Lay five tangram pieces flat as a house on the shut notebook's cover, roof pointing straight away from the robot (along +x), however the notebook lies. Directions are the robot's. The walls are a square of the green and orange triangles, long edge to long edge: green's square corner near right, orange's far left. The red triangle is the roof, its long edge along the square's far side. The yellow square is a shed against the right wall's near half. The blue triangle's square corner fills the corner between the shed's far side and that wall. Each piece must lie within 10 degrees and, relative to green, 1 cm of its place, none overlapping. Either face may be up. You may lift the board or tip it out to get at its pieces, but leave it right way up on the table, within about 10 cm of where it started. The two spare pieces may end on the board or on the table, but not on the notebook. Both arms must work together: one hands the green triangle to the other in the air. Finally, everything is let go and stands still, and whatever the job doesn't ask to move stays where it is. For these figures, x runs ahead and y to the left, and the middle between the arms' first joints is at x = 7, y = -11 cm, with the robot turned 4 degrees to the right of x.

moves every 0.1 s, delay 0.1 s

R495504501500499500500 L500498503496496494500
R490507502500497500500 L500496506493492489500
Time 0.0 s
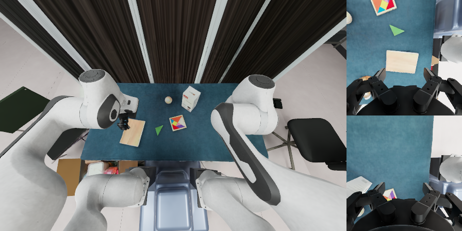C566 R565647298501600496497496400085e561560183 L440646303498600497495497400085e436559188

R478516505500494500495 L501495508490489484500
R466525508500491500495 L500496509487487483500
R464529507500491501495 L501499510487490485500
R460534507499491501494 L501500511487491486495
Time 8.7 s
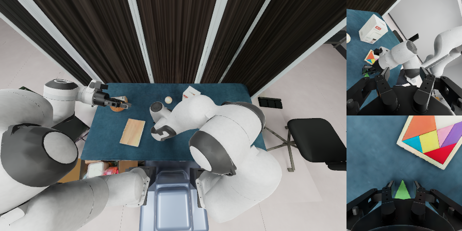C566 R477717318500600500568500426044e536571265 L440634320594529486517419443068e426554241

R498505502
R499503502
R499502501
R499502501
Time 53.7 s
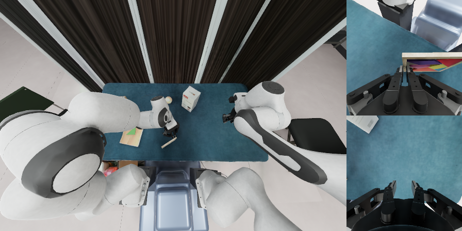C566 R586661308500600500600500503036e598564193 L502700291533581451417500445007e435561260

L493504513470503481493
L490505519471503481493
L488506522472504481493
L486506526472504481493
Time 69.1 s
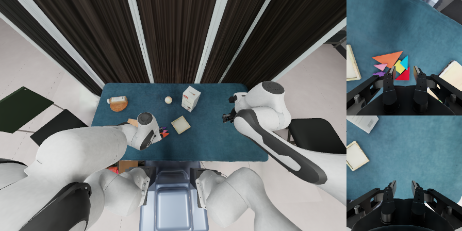C566 R586661308500600500600500503036e598564193 L468703295500600500410500456041e440552230

L501503502
L501503502
L501503502
L501503502
L501503502
L501503502
L501511502
L502518503
L503525503500501500500
L503527504
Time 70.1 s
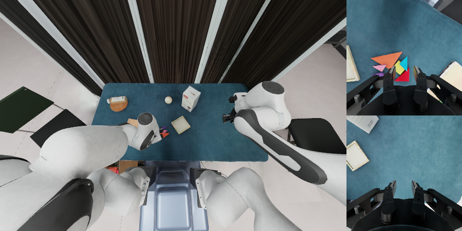C566 R586661308500600500600500503036e598564193 L468706295500600500410500456041e442552234

L504525504500502500500
L504522504
L504517505
L504514505
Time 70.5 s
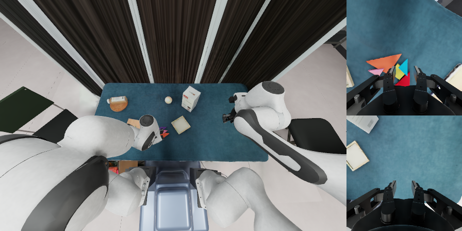C566 R586661308500600500600500503036e598564193 L468711295500600499410499457041e445554241

L504509505
L503508504
L503507504
L503507504
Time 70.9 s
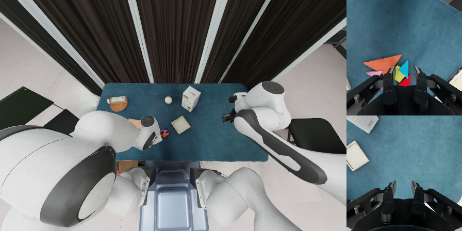C566 R586661308500600500600500503036e598564193 L468715295500600498410499457041e447555246

L503506504
L503505504
L503505504
L503504504
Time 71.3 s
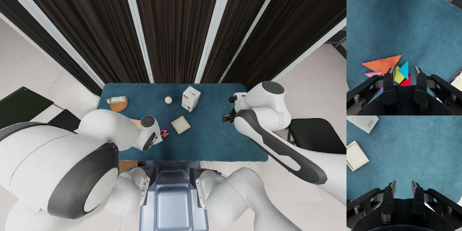C566 R586661308500600500600500503036e598564193 L468716295500600498410499457041e447556247

L503503504
L503503504
L503502504
L503502503
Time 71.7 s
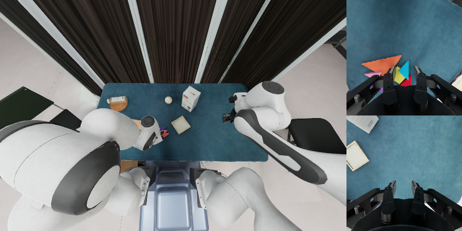C566 R586661308500600500600500503036e598564193 L468716295500600499410499457041e448556249

L502501502
L502501501
hold
hold
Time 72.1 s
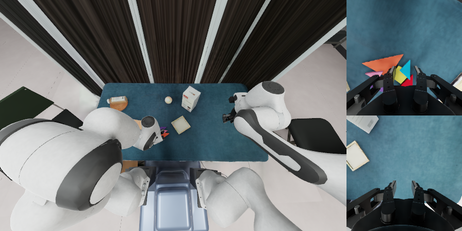C566 R586661308500600500600500503036e598564193 L469717296500600500409500458041e448556249

hold
L500499499500500500460
L500499499500499500460
L500499499500499500460
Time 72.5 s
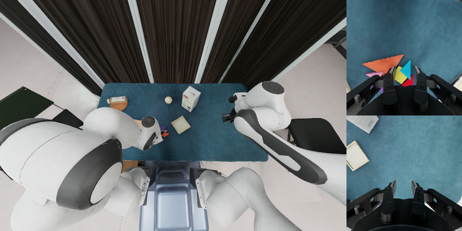C566 R586661308500600500600500503036e598564193 L469717296500600500409500459025e448556250

L498500498499499500475
L497500497499499500477
L497500497499499500477
L497500497499499500477
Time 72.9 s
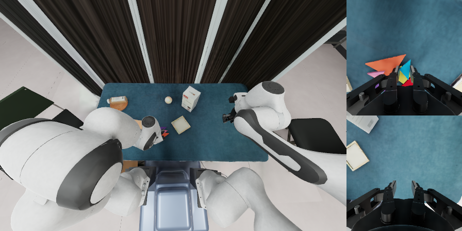C566 R586661308500600500600500503036e598564193 L469717297500600500409500459023e448556250

L497500497
L498500497
L498500497
L498500497
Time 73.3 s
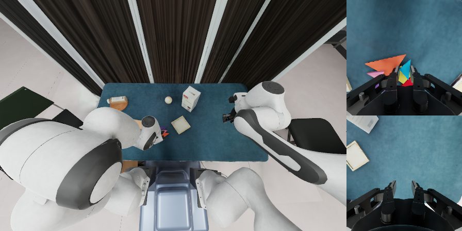C566 R586661308500600500600500503036e598564193 L469717296500600500409500458023e448556250

L498500497
L498500497
L498500498
L498500498
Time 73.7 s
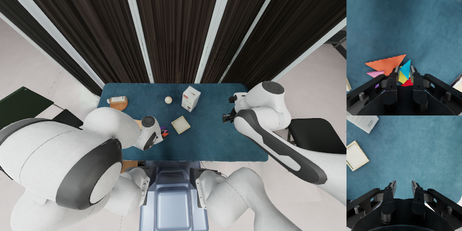C566 R586661308500600500600500503036e598564193 L469717296501600500410500457023e448556250

L498500498
L499500498
L499500498
L499500498
L499500498
L499500498
L499500498
L499500498
L499500498
L497492498500499500490
L495484497500497500490
L493481499500489500490
L493479502501482500490
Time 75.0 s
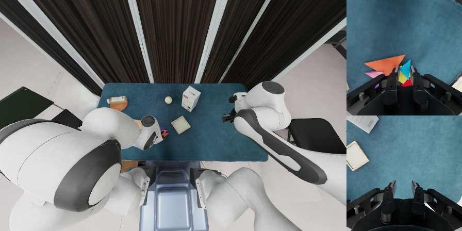C566 R586661308500600500600500503036e598564193 L468716295500600497411498454023e447556248

L494478507503476500490
L495479509504473499490
L494480510504473499490
L492481510504472499490
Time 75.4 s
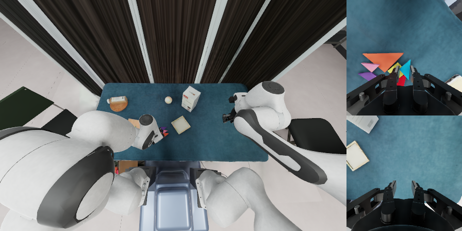C566 R586661308500600500600500503036e598564193 L465713295500600497425498434023e445554244

L491482510503472500490
L491482511503472500490
L491483511504472500490
L490483512504472500490
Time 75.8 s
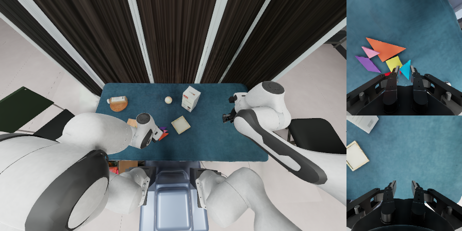C566 R586661308500600500600500503036e598564193 L463712296500600496444497417023e444554242

L491484512504472500490
L491485511504472500490
L492486511504472500490
L492487511504473500490
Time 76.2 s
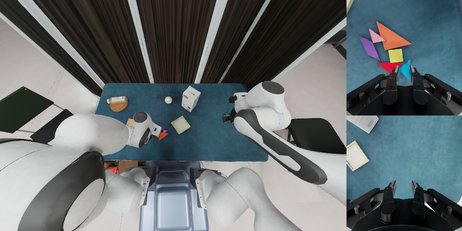C566 R586661308500600500600500503036e598564193 L459710298500600497473497404023e442553240

L492488511504473500490
L492488511504473500490
L492488511504472500490
L492488512504472500490
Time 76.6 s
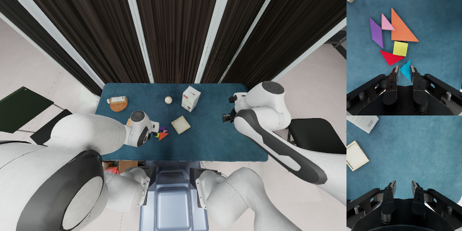C566 R586661308500600500600500503036e598564193 L456710299500600497501497400023e441553240

L492488512503472500490
L491489513503472500490
L492489513503472500490
L492489514504472500490
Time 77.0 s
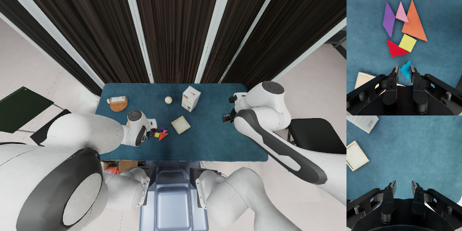C566 R586661308500600500600500503036e598564193 L452710300500600497529497404023e441553240

L493489515504472500490
L493489516504472500490
L492489517504472500490
L492489517504472500490
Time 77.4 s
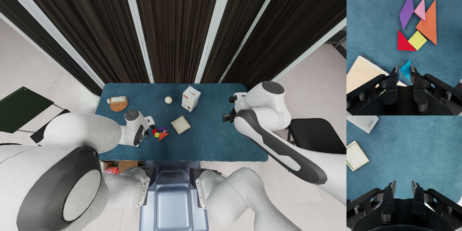C566 R586661308500600500600500503036e598564193 L449710300500600497555497416023e440553240

L492489518504472501490
L493489518503472501490
L493489518503472501490
L492490518503473501490
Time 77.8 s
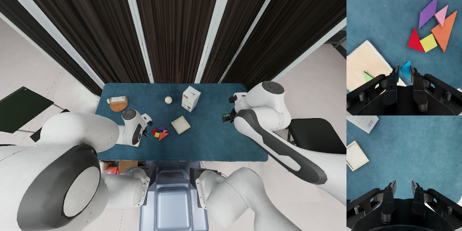C566 R586661308500600500600500503036e598564193 L446709302500600497574498433023e439553240

L491490518503473501490
L491491518503473501490
L491491518503472501490
L491492518503472501490
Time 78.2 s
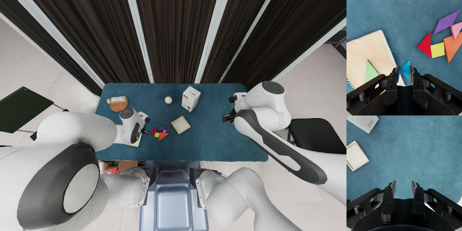C566 R586661308500600500600500503036e598564193 L442709303500600498591499459023e438553240

L491492518503472501490
L491493518503473501490
L490494518502473501490
L490495518502473501490
